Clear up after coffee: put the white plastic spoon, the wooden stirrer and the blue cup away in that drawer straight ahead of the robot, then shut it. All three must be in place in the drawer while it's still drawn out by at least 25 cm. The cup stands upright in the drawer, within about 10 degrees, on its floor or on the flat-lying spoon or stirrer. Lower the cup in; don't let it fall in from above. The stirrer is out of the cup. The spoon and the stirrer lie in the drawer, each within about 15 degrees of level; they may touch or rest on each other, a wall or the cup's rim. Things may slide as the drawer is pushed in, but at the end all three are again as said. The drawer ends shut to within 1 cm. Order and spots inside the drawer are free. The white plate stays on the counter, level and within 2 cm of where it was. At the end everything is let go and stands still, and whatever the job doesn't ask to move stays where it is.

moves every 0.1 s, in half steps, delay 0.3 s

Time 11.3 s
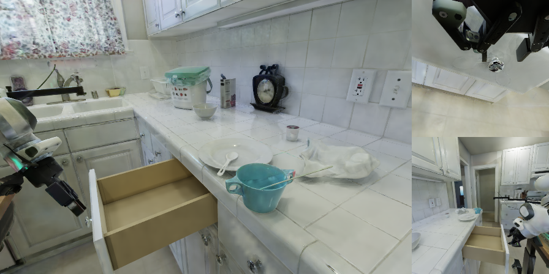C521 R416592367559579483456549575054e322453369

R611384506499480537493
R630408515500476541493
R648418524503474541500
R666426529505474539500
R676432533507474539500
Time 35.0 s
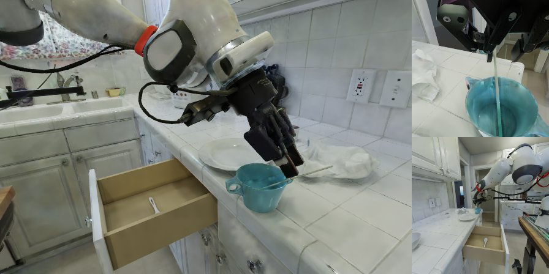C521 R541549328546582467557500582038e401465376

R528508496495496493465
R524504497495496493474
R524502497495496493475
R522504496497496494484
R522504496497496494493
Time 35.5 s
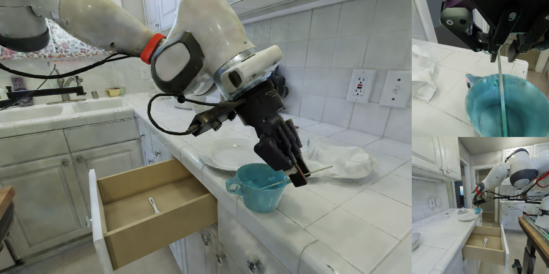C521 R543551327547582467557500582017e404468375

R521504495497496494500
R524480492497496494500
R524458492496498496500
R524424489
R521396489
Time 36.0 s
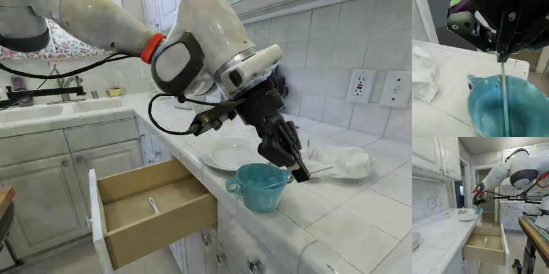C521 R544551328548581467556500583004e404467375

R512398490
R503410497
R493444502
R489472503500500506497
R486490503500500506497
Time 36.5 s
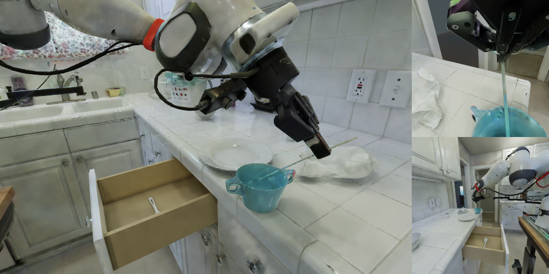C521 R549535325551579466556499583004e404466374

R486498501500500506497
R486498501500500506497
R486498501500500506497
R486496501
R489496501
R490496499
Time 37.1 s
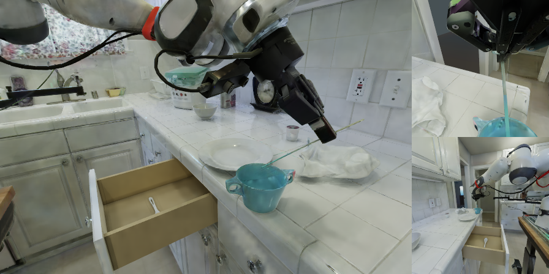C521 R549532325551579466556500583004e403463374

R493496499
R496498499
hold
hold
hold
